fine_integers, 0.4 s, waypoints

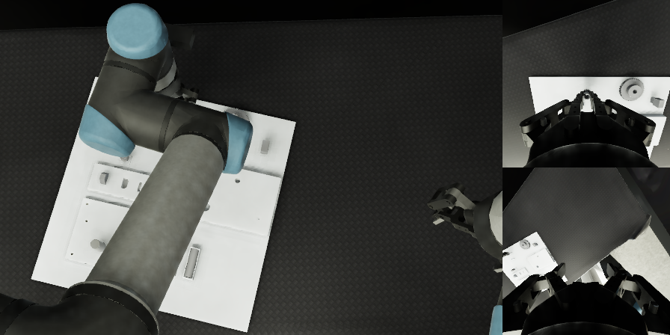R 331 -244 318, -1 2 -100, -67 -74 -1, 85. L 623 167 62, 1 0 -100, -28 -96 0, 14. Camera 246 34 1099, 24 -1 -97, -5 -100 0
33078,-24393,31802,-29142,11200,201,8494,62337,16724,6169,-31102,4386,-144,1423

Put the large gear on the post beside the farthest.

33077,-24391,31798,-29141,11200,202,8498,62162,16759,5661,-31100,4394,-50,0
